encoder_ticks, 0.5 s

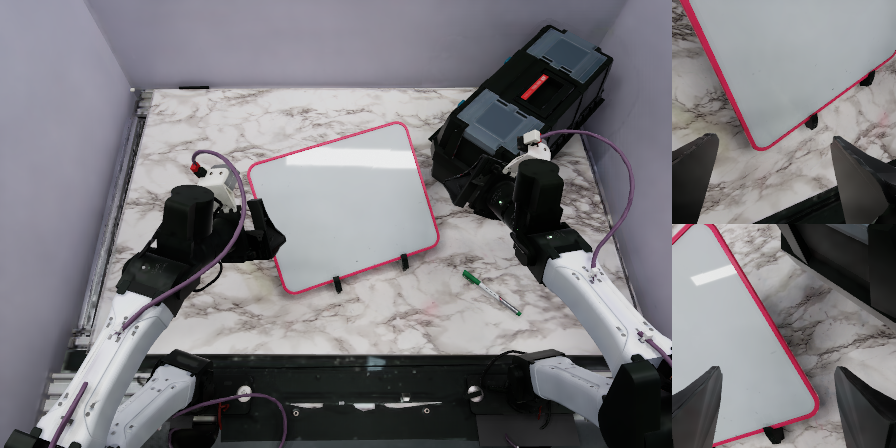R joints 10 63 41 -2 -5 30, 347 -207 188, 88 24 -42, 1 -87 -49, 78. L joints -19 48 46 -33 11 -24, 236 181 198, 69 -43 -58, -19 -88 42, 82. Camera -157 43 956, 48 0 -88, 0 -100 0
2159,2770,2514,2030,1996,2390,78,1828,2595,2570,1667,2174,1776,82

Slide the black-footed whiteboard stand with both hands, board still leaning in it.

2246,2920,2762,1716,2008,2234,39,1518,2817,2695,1482,1830,1431,53
